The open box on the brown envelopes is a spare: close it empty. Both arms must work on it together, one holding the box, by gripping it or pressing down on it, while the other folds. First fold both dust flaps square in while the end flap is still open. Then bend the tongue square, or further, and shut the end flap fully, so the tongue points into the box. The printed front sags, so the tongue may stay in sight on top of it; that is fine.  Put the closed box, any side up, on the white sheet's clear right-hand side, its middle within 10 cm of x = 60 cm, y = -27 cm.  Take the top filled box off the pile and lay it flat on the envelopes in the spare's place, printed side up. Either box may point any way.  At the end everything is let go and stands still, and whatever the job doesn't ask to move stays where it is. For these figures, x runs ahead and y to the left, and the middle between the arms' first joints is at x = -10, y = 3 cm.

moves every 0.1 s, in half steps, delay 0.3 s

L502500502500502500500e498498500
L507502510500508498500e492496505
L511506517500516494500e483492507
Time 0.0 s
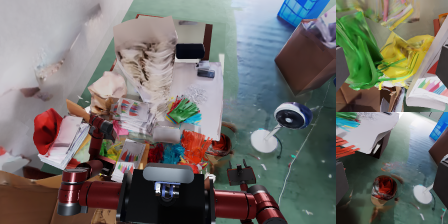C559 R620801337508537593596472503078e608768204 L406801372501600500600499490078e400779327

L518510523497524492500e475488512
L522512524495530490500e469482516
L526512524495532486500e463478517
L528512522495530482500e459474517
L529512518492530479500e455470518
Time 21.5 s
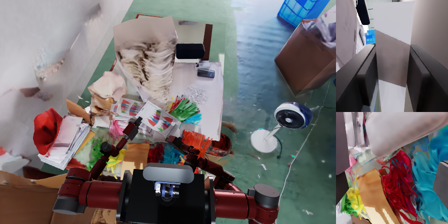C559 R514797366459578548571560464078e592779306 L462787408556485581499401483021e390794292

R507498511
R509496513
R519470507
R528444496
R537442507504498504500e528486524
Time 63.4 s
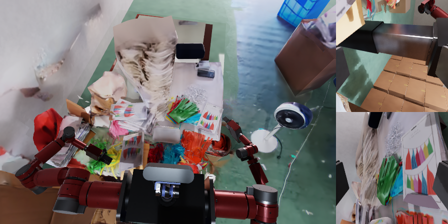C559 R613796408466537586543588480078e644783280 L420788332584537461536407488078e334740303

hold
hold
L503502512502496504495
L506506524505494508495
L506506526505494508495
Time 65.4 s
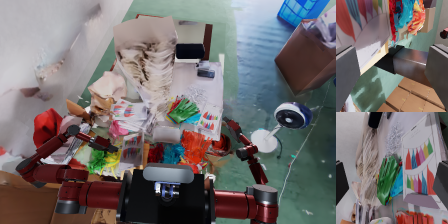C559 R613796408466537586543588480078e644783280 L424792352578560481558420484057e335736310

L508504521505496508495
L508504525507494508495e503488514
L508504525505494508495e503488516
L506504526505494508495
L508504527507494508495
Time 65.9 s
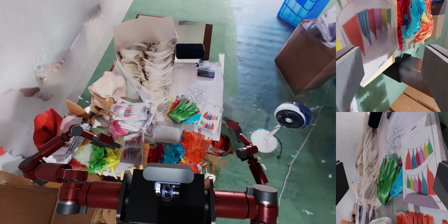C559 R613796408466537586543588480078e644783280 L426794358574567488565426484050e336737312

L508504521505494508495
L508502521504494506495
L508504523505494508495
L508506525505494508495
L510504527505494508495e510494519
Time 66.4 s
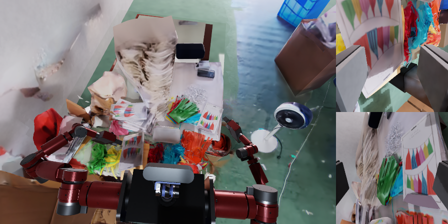C559 R613796408466537586543588480078e644783280 L427796365569572496571432485043e338736316

L510504525505494508495e510490521
L506502522507496508495
L506504522505496508495
L508504525505494508495
L510504527505494508495
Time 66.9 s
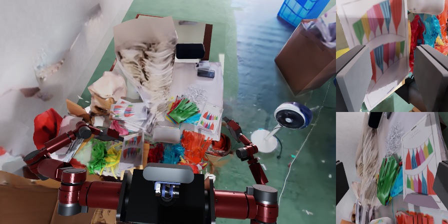C559 R613796408466537586543588480078e644783280 L429797372563578503577438486036e340736320

L510506525505494508495
L510504527507494508495
L508504521504496506495
L508504521504496506495
L508506525505494508495
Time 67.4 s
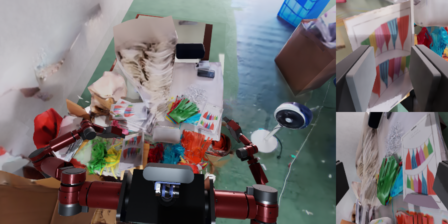C559 R613796408466537586543588480078e644783280 L431799379556582511583445488029e343738324

L510506525505494508495
L510504525505494508495
L510506525505494510495
L510504521505494508495e523528510
L510508519504496504495e521532506
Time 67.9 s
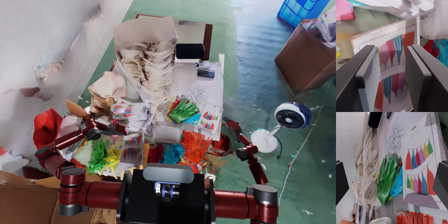C559 R613796408466537586543588480078e644783280 L432801386549585517587452490022e348741328

L512514519502498502495
L510516519500498502495
L510512519502498502495
L508512519502498504495
L507512515502498502495e522528504
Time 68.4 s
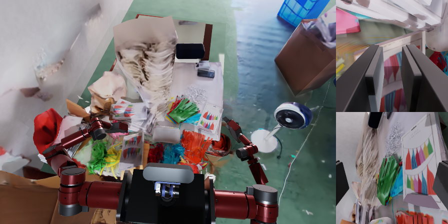C559 R613796408466537586543588480078e644783280 L434803392543587522590457492014e353747331

L507506511502498500495e518528501
L508510505500498500495
L505512508
L505512508
L505510508
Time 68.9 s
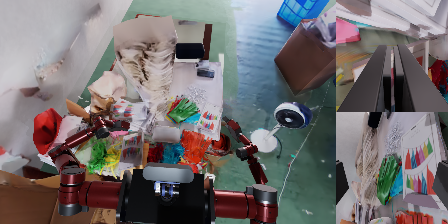C559 R613796408466537586543588480078e644783280 L436806396541588525591459493001e358751333

L505510508
L504508506500500500507
L502506506e512516499
L502506506e512516499
L506508504
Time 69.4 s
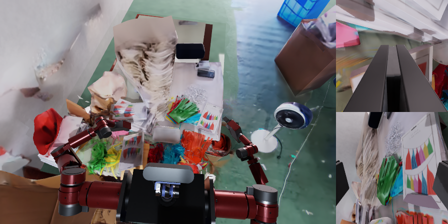C559 R613796408466537586543588480078e644783280 L437809398541588525591460493000e360753334

L502506504
L502506504
L502504502
L502504502
L502504504
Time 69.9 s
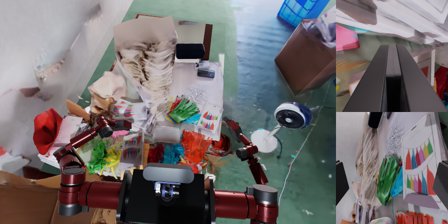C559 R613796408466537586543588480078e644783280 L437810399541588525591460493000e362755334

L502504504
L502504502
L502504502
L500504502
L500504502
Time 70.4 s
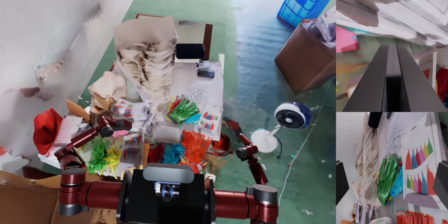C559 R613796408466537586543588480078e644783280 L438812400541588525591460493000e363756334

L502504502
L502504504
L502504504
hold
hold
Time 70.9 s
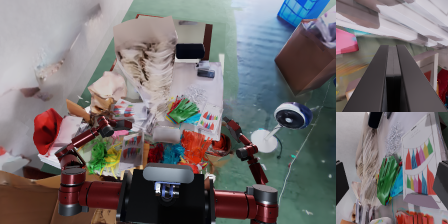C559 R613796408466537586543588480078e644783280 L438813401541588525591460493000e363756334

Le506508498
Le506508498
hold
hold
hold
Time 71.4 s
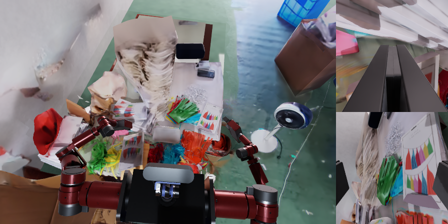C559 R613796408466537586543588480078e644783280 L438813401541588525591460493000e364757334

hold
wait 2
L500512500
L500524500
L500528498
L500524498
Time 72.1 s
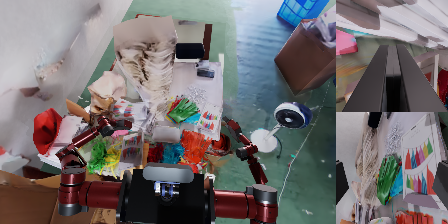C559 R613796408466537586543588480078e644783280 L438813401541588525591460493000e364757334

L500524498
L500526498
L500528498
L500526498
L502526496
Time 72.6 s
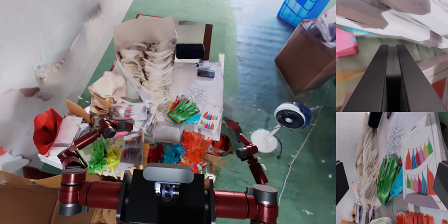C559 R613796408466537586543588480078e644783280 L438820401541588525591460493000e365760333

L502528494
L502526494
L503512486
L504502476
L502500480
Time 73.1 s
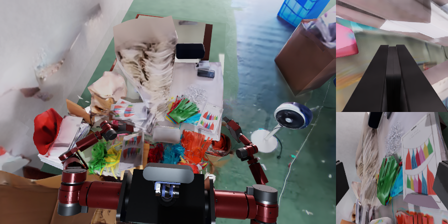C559 R613796408466537586543588480078e644783280 L438827401541588525591460493000e366763331

L502500478
L506498473
L504500480
L502500480
L504500476e499516482
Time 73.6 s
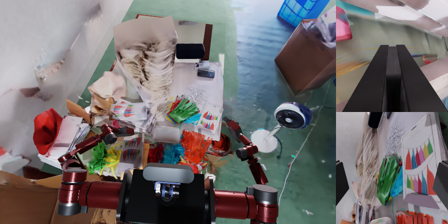C559 R613796408466537586543588480078e644783280 L440827395541588525591460493000e364765328

L504500480e501516486
L502492502
L494484521
L491460517
L490442505
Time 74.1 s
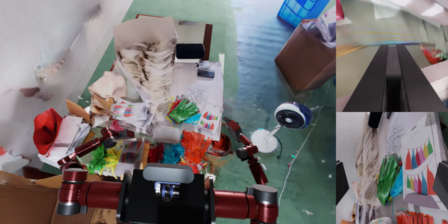C559 R613796408466537586543588480078e644783280 L441827390541588525591460493000e363767326

L488436503500500500539
L486436503500500500539
L486436503502500500540
L488436503502500500523
L488436503500500500527
